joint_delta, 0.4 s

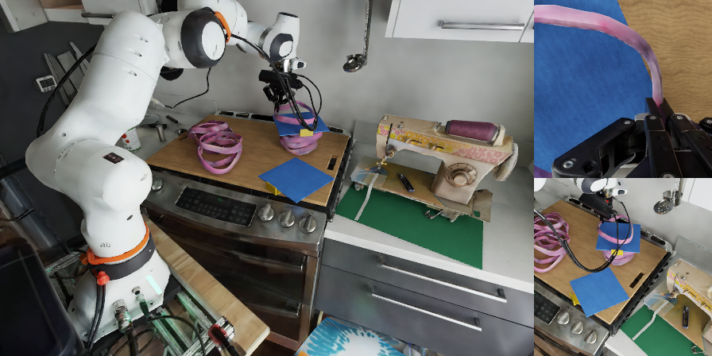R joints 15 43 -5 -68 14 115 -19, 747 197 210, 3 16 -99, -42 90 14, 6. Camera -78 -518 646, 59 56 -59, 68 -73 -2

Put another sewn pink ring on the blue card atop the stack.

R498495495497485505479494
